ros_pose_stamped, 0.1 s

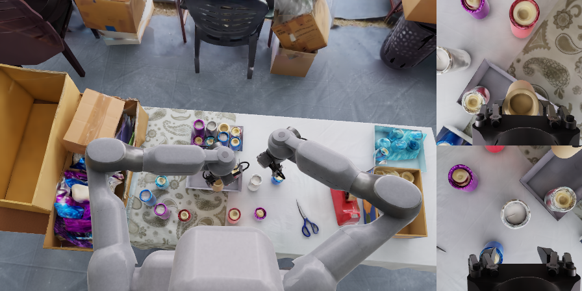R 431 -230 132, 0 0 -100, 72 69 0, 70. L 374 -26 129, -1 0 -100, -52 86 1, 54. Camera 70 -21 1326, 36 0 -93, 2 -100 1
right_pose: {position: {x: 0.4315, y: -0.2299, z: 0.1318}, orientation: {x: 0.394, y: 0.919, z: -0.001, w: 0.000}}
right_gripper: {position: 0.0696}
left_pose: {position: {x: 0.3744, y: -0.0263, z: 0.1291}, orientation: {x: 0.268, y: -0.963, z: -0.002, w: 0.005}}
left_gripper: {position: 0.0536}

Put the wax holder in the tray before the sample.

right_pose: {position: {x: 0.4241, y: -0.2820, z: 0.1052}, orientation: {x: 0.403, y: 0.915, z: 0.001, w: 0.000}}
right_gripper: {position: 0.0699}
left_pose: {position: {x: 0.4303, y: -0.0376, z: 0.1398}, orientation: {x: 0.340, y: -0.941, z: 0.001, w: 0.001}}
left_gripper: {position: 0.0283}
